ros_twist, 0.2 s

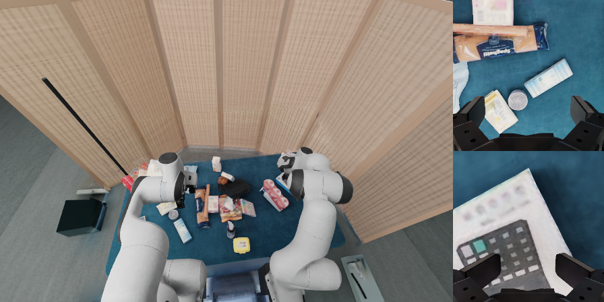R 575 -448 33, 0 0 -100, 18 -98 0, 60. L 328 248 316, -3 0 -100, -100 0 3, 85. Camera -69 52 1166, 63 -3 -77, -4 -100 0

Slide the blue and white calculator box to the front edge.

right_twist: {linear: {x: -0.116, y: -0.060, z: 0.000}, angular: {x: 0.00, y: -0.02, z: -0.58}}
right_gripper: {position: 0.060}
left_twist: {linear: {x: 0.000, y: 0.000, z: 0.000}, angular: {x: 0.00, y: 0.00, z: 0.00}}
left_gripper: {position: 0.085}
